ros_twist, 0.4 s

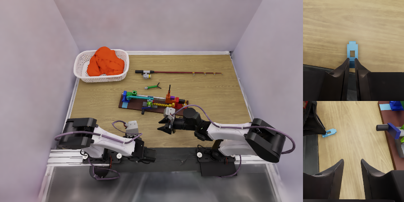R 142 -4 96, 20 93 -31, 98 -21 0, 32. L 76 140 30, 69 12 -71, 16 -99 -1, 10. Camera -183 49 938, 49 -1 -87, -1 -100 1

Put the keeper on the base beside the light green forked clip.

right_twist: {linear: {x: 0.000, y: 0.000, z: 0.000}, angular: {x: 0.00, y: 0.00, z: 0.00}}
right_gripper: {position: 0.032}
left_twist: {linear: {x: 0.001, y: 0.002, z: 0.028}, angular: {x: 0.01, y: 0.00, z: 0.00}}
left_gripper: {position: 0.000}
